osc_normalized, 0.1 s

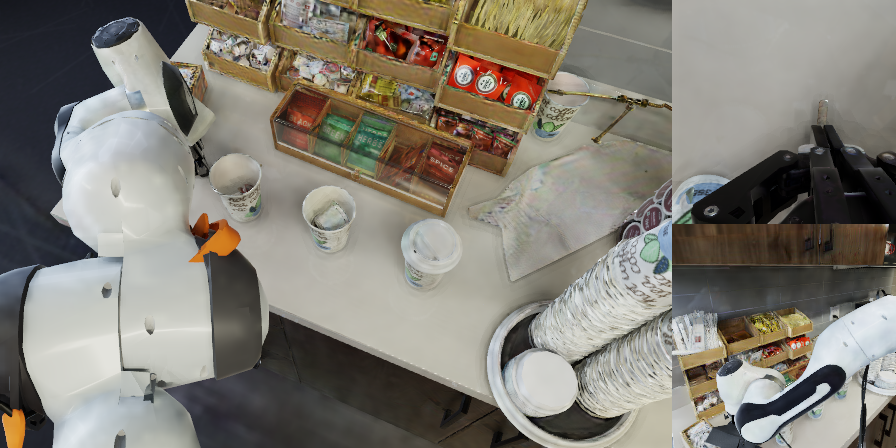R 573 405 14, 7 -10 -99, 80 60 -1, 5. Camera 196 -82 848, 41 22 -88, 46 -89 0

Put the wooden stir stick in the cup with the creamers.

[-0.001, -0.013, 0.124, 0.022, 0.004, -0.011, 1.00]
